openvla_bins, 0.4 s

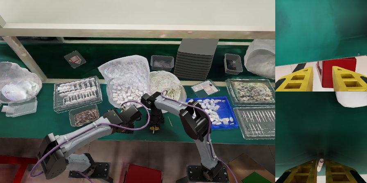R 100 221 986, 0 78 63, 100 5 -7, 6. L -61 188 867, 7 26 96, 99 10 -10, 20. Camera 965, -1 -54 -84

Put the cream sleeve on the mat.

124 133 134 129 131 132 0 135 133 133 127 128 128 53
